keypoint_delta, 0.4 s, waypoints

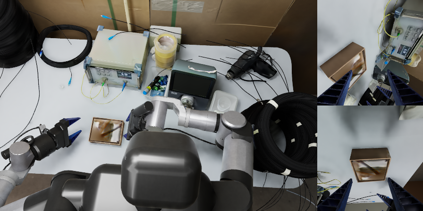R -145 1093 306, -44 90 5, -11 0 -99, 69. L -364 1098 322, 49 57 66, 8 -78 61, 70. Camera 1224, 0 93 36, 100 0 0

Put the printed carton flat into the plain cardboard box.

done
